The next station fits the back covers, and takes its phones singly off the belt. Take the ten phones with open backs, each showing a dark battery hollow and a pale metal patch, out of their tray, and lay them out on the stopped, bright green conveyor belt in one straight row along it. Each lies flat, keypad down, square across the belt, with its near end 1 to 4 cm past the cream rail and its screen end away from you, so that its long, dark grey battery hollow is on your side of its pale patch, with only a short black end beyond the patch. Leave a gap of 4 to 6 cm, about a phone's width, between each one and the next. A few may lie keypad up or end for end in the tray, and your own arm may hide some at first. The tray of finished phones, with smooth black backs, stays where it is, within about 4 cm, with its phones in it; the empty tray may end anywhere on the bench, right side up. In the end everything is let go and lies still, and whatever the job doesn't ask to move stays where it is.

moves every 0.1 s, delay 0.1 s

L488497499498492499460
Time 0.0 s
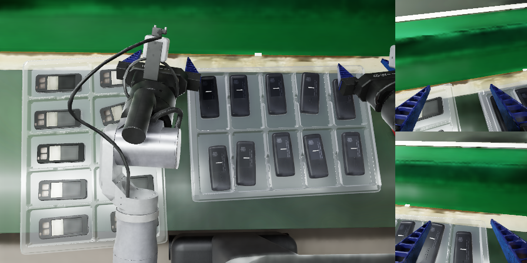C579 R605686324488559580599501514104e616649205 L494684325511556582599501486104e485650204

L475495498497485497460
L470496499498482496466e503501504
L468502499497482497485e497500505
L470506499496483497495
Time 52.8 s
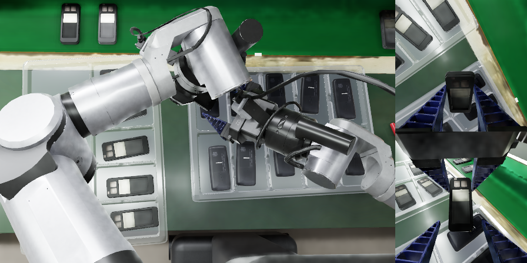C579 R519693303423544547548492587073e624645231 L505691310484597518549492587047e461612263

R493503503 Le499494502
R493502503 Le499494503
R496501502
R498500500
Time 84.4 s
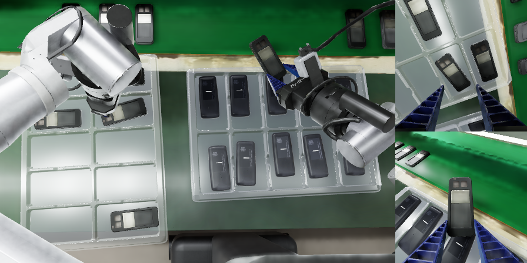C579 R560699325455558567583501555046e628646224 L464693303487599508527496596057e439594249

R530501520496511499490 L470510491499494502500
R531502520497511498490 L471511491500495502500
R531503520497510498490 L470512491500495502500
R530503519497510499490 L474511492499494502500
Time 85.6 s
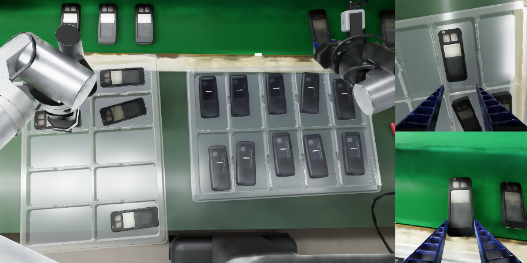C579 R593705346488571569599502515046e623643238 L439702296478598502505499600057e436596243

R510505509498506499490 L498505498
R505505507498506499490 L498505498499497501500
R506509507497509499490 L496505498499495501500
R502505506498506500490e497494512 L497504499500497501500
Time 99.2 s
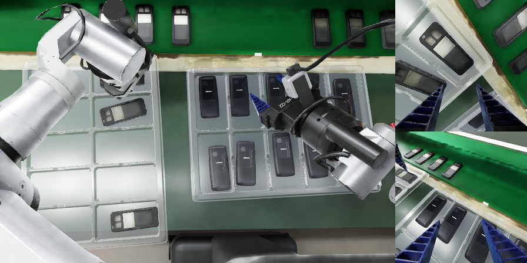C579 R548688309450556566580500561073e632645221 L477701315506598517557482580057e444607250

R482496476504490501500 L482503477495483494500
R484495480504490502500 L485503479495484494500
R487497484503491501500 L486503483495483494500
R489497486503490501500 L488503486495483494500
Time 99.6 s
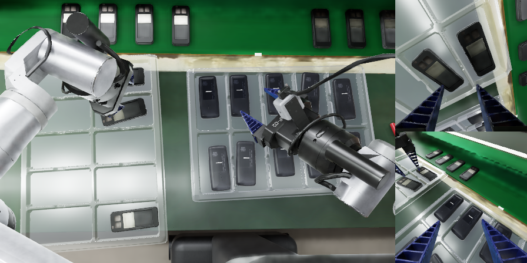C579 R541686300440552561571498571073e636643219 L471702306512598513533484593057e438605242

R491496490504490501500 L490503489496483494500
R493497492504490501500 L491503491495483494500
R493498492504490501500 L492503492495483494500e498506490
R494499494504490501500 L493503494495483495500e498507490
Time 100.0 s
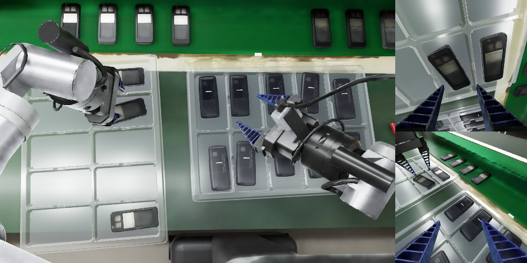C579 R538685295430547554559495581073e641640222 L467703301519598510505489599057e436605238

R496499496502494501500 L497503495497490496500
R497499497502495500500 L498503496497491496500
R495499494503493501500 L497504496496487495500
R497499496503494501500 L496504496497489497500
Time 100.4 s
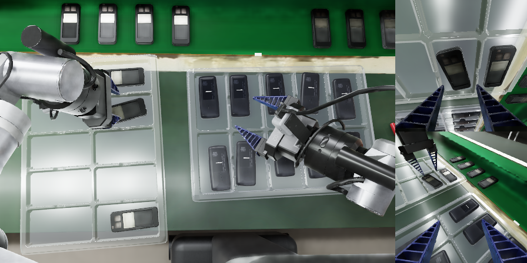C579 R536684293425544549552493585073e644637226 L466704300523597509490493599057e436606236

R499501498501497500500 L497505497497488496500
L498506497496485494500
L498505498497490496500
L499503499499497499500
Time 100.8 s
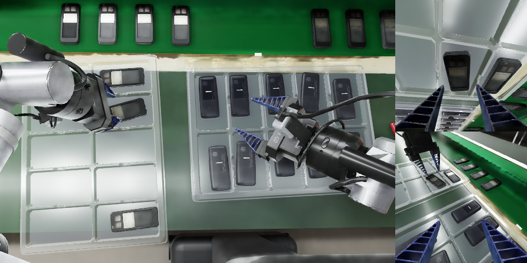C579 R536684293423543547549492587073e646636228 L465705299528596509472499596057e435608234

hold
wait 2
L500506499
L500510499
L500511498
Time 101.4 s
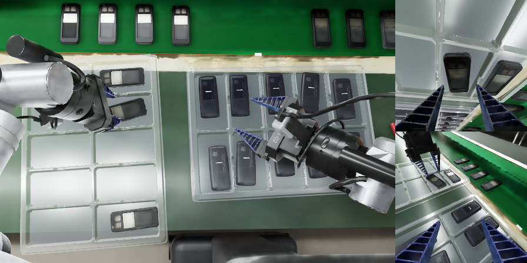C579 R536684293423543547549492587073e645636228 L465707299528596509470499596057e436609234

L499511497
L499510498
L499509498
L500508499
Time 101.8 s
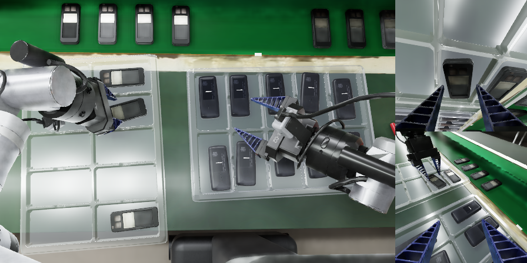C579 R536684293423543547549492587073e645636228 L465711298528596509470500596057e437611234

L500508499
L500507500
L499504500
hold
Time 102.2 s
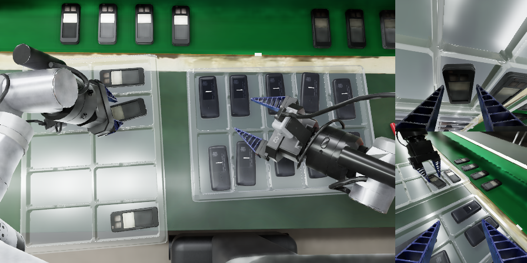C579 R536684293423543547549492587073e645636228 L465713298528596509470500595057e438613235

hold
hold
hold
L501501499500500500481
L501500500500500500481
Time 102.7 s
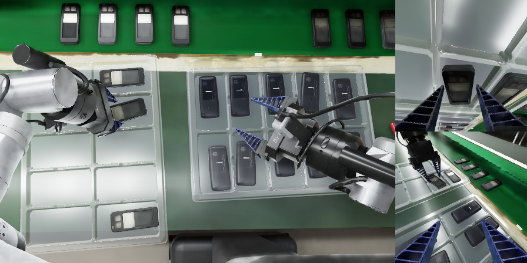C579 R536684293423543547549492587073e645636228 L465713298528596509470500596053e438613235

L500500499499500500489
L500500499499500500492
L500500500500500500492
L500500500500500500492
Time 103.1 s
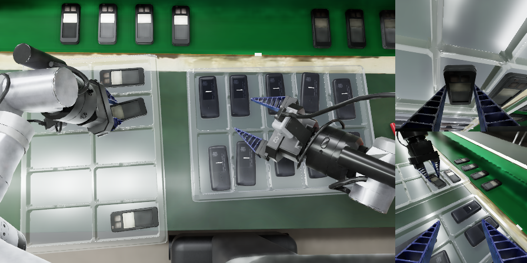C579 R536684293423543547549492587073e645636228 L465713298528596509470500596047e438612235

L500478500
L500455500
L499466503
L501490501
hold
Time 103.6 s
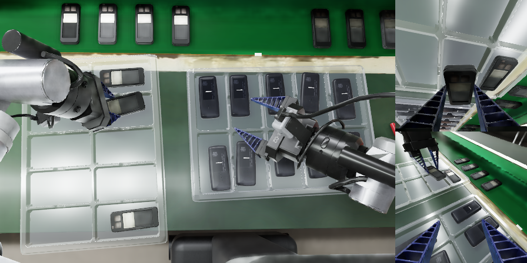C579 R536684293423543547549492587073e645636228 L465702299528596509470500596047e435605234

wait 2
R497501502 L511492502501506503490
R494503504 L521483504502513506490
R492503504 L531482508503516507490
R492504504 L532488509503515508490
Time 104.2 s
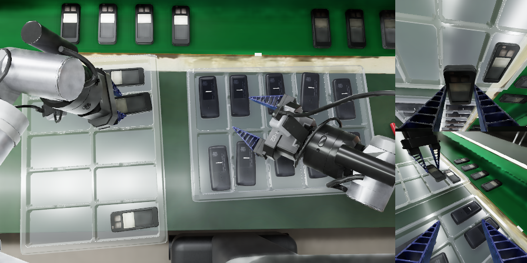C579 R534685294423543547549492587073e644637229 L470698299523597507481497598047e435604236

R492504505 L537492508503516507490
R493504505 L536492508503516507490
R493503504 L536493508503516507490
R492503504 L536494509503516507490
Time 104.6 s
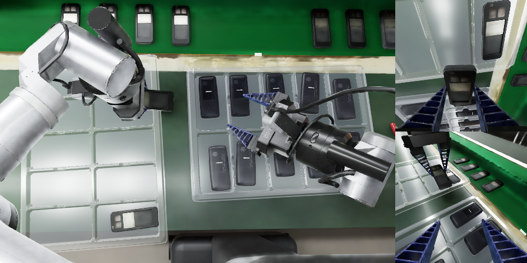C579 R532687296423544547549492587073e641638230 L484695302513599506504493600047e440606245

R492503504 L536495509503516507490
R492504504 L535495509503516507490
R492504504 L534496508503515507490e526511521
R493503504 L532496508503516507490e528511520
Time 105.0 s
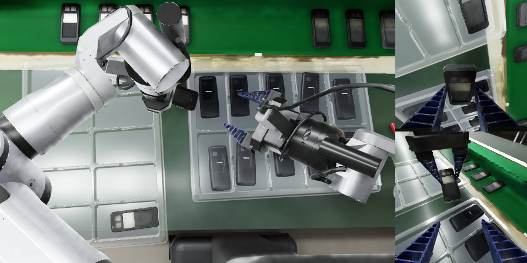C579 R529689297423544547549492587073e638639232 L498694306504600508527491596047e449609254

R493502504 L527497507502516507490
R493503504 L521497508503515507490
R488506507 L511499504502508504490
R485508509 L503499502
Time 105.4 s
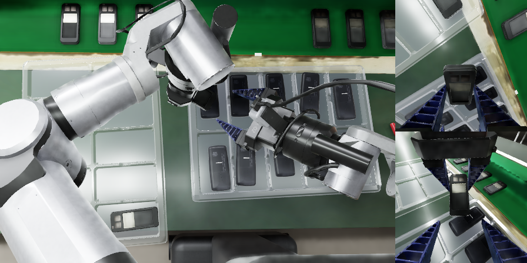C579 R526690299423544547549492587073e635640234 L508693308497599511548492588047e458611261

R485507509
R489506506
R491505505
R492504504
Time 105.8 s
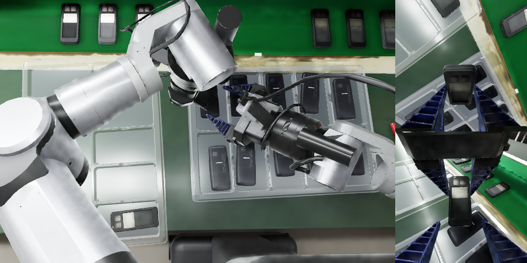C579 R521693302423544547549492587073e630642236 L508693308497599511548492587047e458611261

R493503504
R493502503
R493502503
R493502503
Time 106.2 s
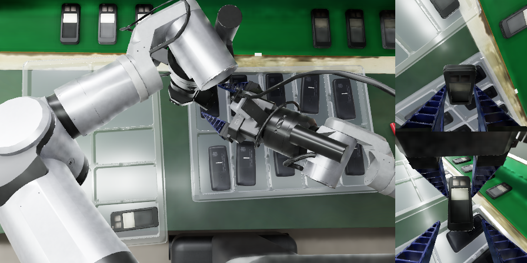C579 R518694304423544547549492587073e627642238 L508692309497599511548492587047e458611262

R494503503
R496502502
hold
hold
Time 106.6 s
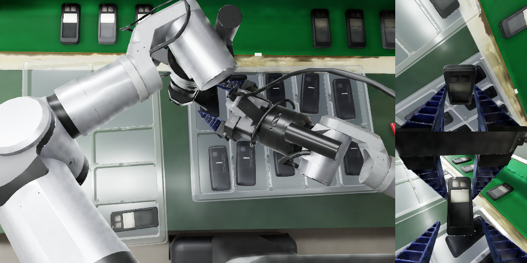C579 R517695305423544547549492587073e625642239 L508692309496599511548492587047e458611262

R499499499
R499499499
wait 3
R499500500500500500464
R500500500500500500464
R501500500500500500477
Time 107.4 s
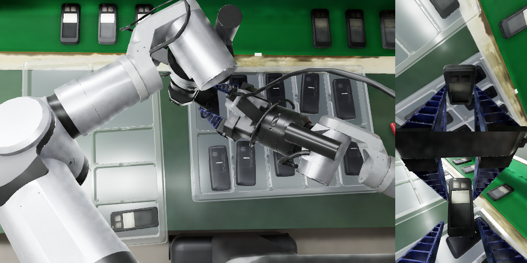C579 R516695305423543547549492587054e625642239 L508692309496599511548492587047e458611262

R501501500500500500491
R501501500500500500491
R500500500500500500491
R500500500
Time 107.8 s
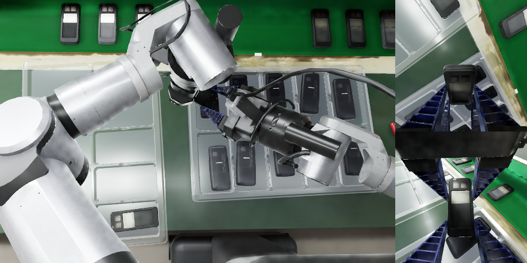C579 R516695305423543547548492587047e625642239 L508692309496599511548492587047e458611262

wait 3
L500500500500500500514
L500500500500500500511
L500500500500500500507
hold
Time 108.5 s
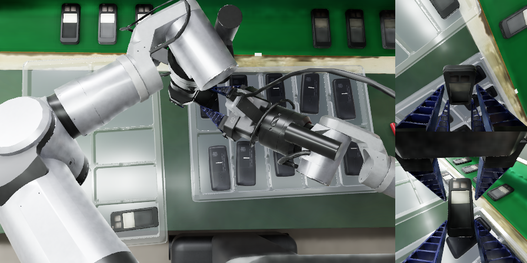C579 R516695305423543547548492587047e625642239 L508692309496599511548492587057e458611262

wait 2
R506503497 L493488503
R511505494 L486475506
R509504495 L487475507
R512500502499504500490 L486488494500498499500
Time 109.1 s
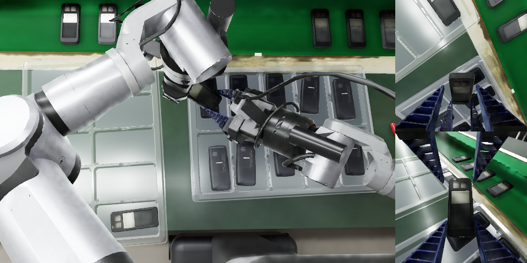C579 R519697303423544547549492587047e627642237 L504687310496599511548492587057e455608261

R519499509497508499490 L480498482499496498500
R524500513496510499490 L479503474498495498500
R523498515497510499490 L484504470499495498500
R522499516497510499490 L486505468499495498500
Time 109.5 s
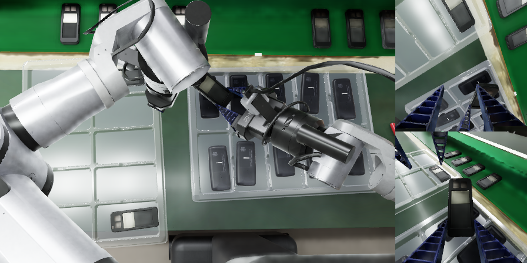C579 R527697307429547553557495582046e628643233 L497685303498599510543492590057e448606255

R521499516497510500490 L485506468498495498500
R520499516497510500490 L486506469498495498500e482500474
R520500516496510499490 L487506469499495498500e482500473
R520499517497509499490 L487507468499495498500
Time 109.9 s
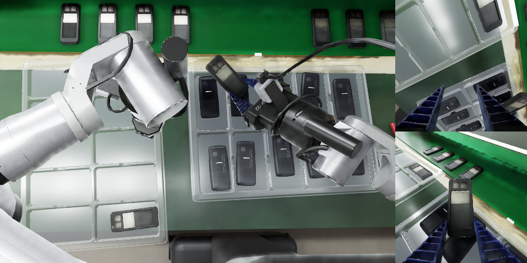C579 R536698313438551560568497573046e629644230 L491688290500600508536492593057e440604245

R520499518497509500490 L487507468499495498500
R520500518497510500490 L487507468498495498500
R519500518497510499490 L487507468498495498500
R519501517496510499490 L487507468499495498500
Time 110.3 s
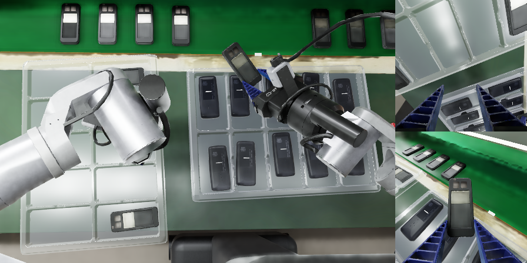C579 R544698320447555565578500563046e627645230 L486691278502600507528493596057e433600235

R520501518497510499490 L487507467499495498500
R520500520497510499490 L488507467498495498500
R519501519497510499490 L488508468498495498500
R518501520497510499490 L488508468498495498500
